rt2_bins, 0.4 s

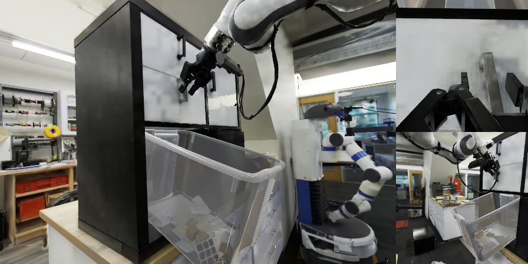R 766 22 512, 75 -2 -66, 3 100 0, 49. Camera 376 521 337, 57 -82 4, -82 -57 -5

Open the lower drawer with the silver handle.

0 128 128 128 128 129 127 254
